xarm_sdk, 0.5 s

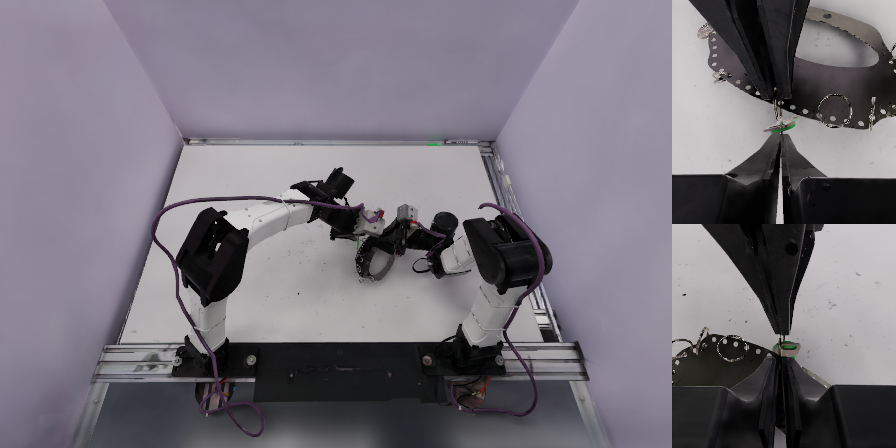R 298 -92 91, 16 99 -4, 99 -16 0, 2. L 305 -50 93, -8 -67 -74, -96 26 -14, 3. Camera -110 11 854, 52 -1 -86, -1 -100 0
right.set_servo_cartesian([297.7, -92.4, 91.0, -173.9, -87.9, 74.8])
right.set_gripper_position(19)
left.set_servo_cartesian([304.9, -50.2, 93.3, -169.5, -41.4, -112.4])
left.set_gripper_position(30)

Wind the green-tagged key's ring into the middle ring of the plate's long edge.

right.set_servo_cartesian([298.4, -91.8, 89.0, -167.2, -87.6, 68.1])
right.set_gripper_position(0)
left.set_servo_cartesian([304.9, -50.0, 93.1, -169.5, -41.3, -112.3])
left.set_gripper_position(0)
